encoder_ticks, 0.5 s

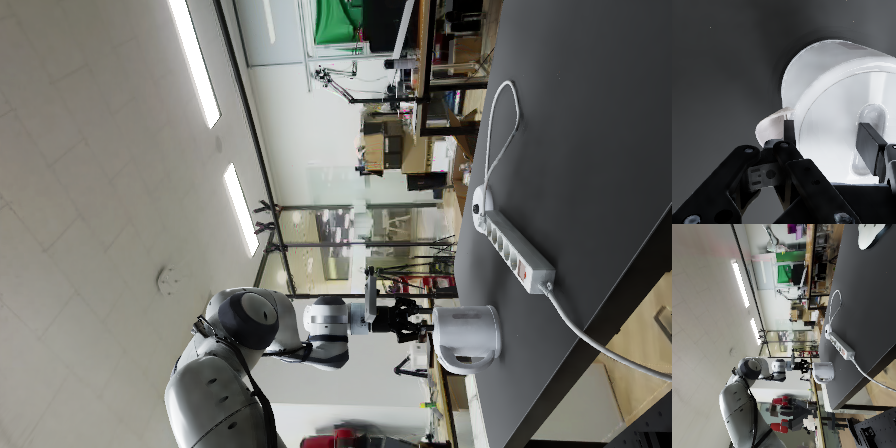R joints -19 49 61 -98 -48 118 -35, 564 340 164, 0 -1 -100, -100 -5 0, 50. Camera -25 -579 300, 73 68 11, 7 9 -99
1837,2610,2744,927,1501,3385,1651,50

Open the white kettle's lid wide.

1845,2622,2732,932,1498,3396,1651,30
